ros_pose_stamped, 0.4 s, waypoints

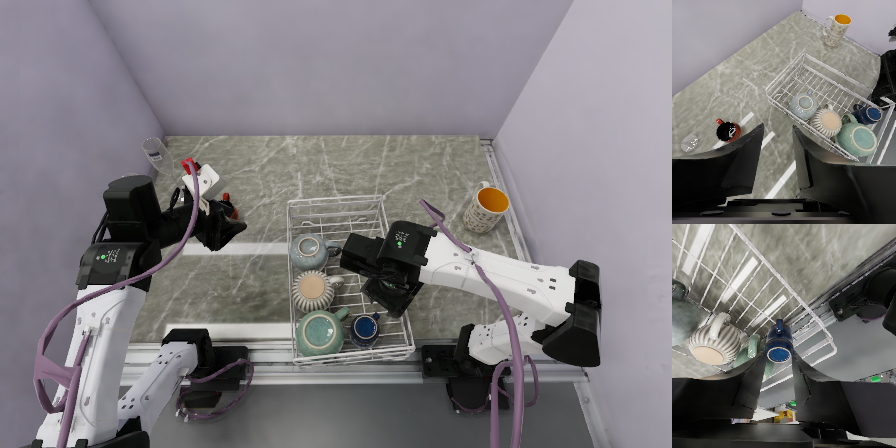R 94 -102 172, 14 -15 -98, -65 -76 3, 37. L 233 201 294, 62 -68 -38, -74 -68 0, 45. Camera -119 10 854, 51 -2 -86, -1 -100 1
right_pose: {position: {x: 0.0942, y: -0.1024, z: 0.1723}, orientation: {x: 0.934, y: -0.341, z: 0.093, w: 0.048}}
right_gripper: {position: 0.0373}
left_pose: {position: {x: 0.2335, y: 0.2006, z: 0.2936}, orientation: {x: 0.761, y: -0.334, z: 0.509, w: 0.225}}
left_gripper: {position: 0.0452}

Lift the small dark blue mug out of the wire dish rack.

right_pose: {position: {x: 0.1009, y: -0.1041, z: 0.1721}, orientation: {x: 0.928, y: -0.349, z: 0.120, w: 0.049}}
right_gripper: {position: 0.0359}
left_gripper: {position: 0.0454}
